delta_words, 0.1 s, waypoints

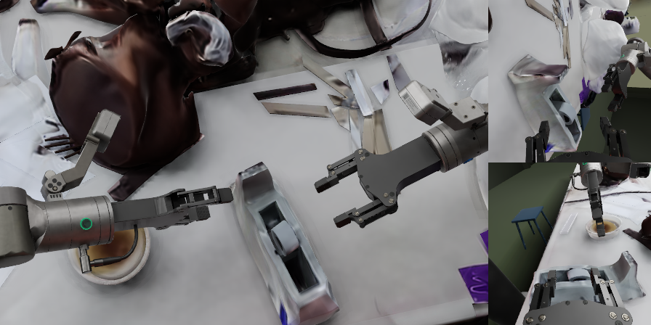R 114 731 236, -89 20 -41, -37 20 91, 47. L -42 752 238, 87 43 25, 43 -90 3, 68. Camera 883, 0 93 37, 100 0 0

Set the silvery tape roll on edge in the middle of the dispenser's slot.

R left 5 up 31 tipaway 1 open 1 L right 0 tipleft 1 close 1
